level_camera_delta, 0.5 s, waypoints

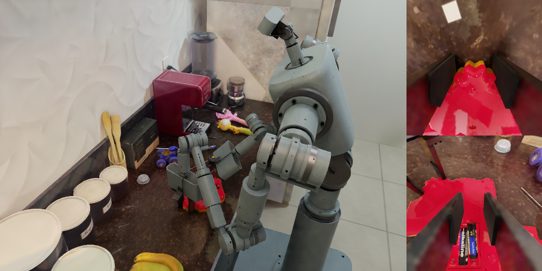R -4 878 970, -73 67 -9, -13 -1 99, 27. L -67 933 866, 1 100 0, -77 1 63, 48. Camera 948, 0 56 83, 100 0 0

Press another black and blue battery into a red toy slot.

R511515499500500499506 L497499500500499500455
